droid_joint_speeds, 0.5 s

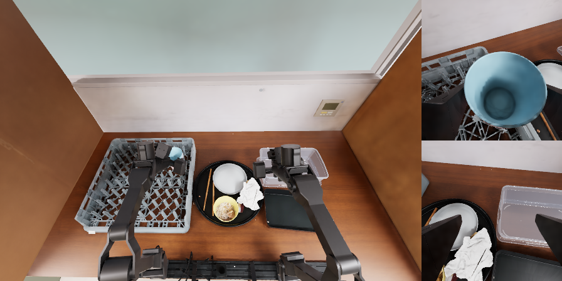R joints 7 70 67 -39 1 -1, 353 -206 263, 74 8 -67, 13 -99 3, 86. L joints 5 79 63 -23 23 17, 402 214 236, 74 -33 -58, -40 -92 1, 73. Camera -58 19 899, 64 4 -77, 3 -100 -3

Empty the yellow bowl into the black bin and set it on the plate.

[0.95, -0.08, -0.81, 0.70, 0.08, -0.18, 0.00, 0.00, 0.00, 0.00, 0.00, 0.00, 0.00, 0.22]
